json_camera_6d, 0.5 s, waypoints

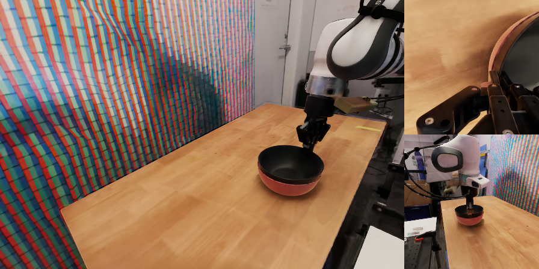R 318 50 602, -7 94 34, -86 12 -49, 3. Camera 416, -8 -90 -43
{"arm": {"position": [0.318, 0.050, 0.602], "rotation": [0.504, 0.327, -0.800, -0.861, 0.119, -0.494], "gripper": 0.003}}

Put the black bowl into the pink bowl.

{"arm": {"position": [0.318, 0.050, 0.604], "rotation": [0.503, 0.327, -0.800, -0.862, 0.119, -0.493], "gripper": 0.022}}
